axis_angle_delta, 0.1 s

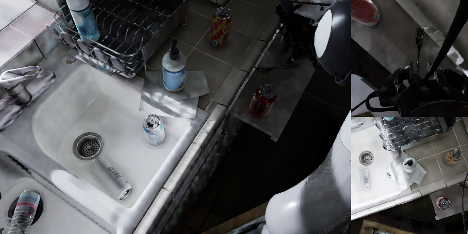R 502 -313 -31, 2 15 -99, 98 -21 -1, 42. Camera 17 319 754, 46 -19 -87, -39 -92 0

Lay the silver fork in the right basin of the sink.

position: 0.6 0.0 -3.7; rotation: -0.66 0.12 -0.74 1.2; gripper: 4.2
